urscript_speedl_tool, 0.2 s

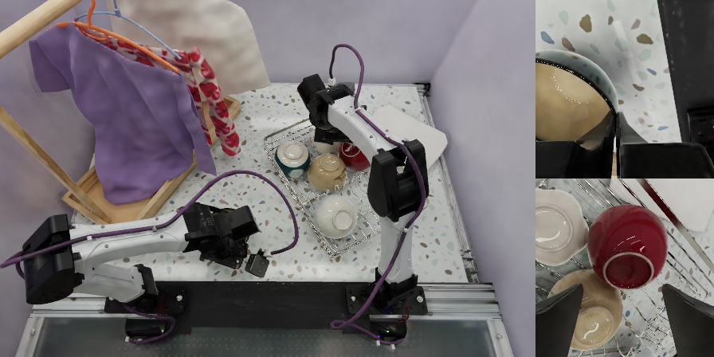R 226 816 577, 53 75 39, 84 -42 -34, 84. L -119 867 270, 15 98 8, -33 13 -94, 4. Camera 952, 0 87 48, 100 0 0

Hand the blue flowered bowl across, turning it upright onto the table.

speedl(in_tool([-0.005, -0.003, 0.022, 0.00, 0.00, 0.00]), a=5) # right
rq_move(6) # right
speedl(in_tool([-0.007, 0.001, 0.022, 0.03, 0.01, 0.01]), a=5) # left
rq_move(255) # left
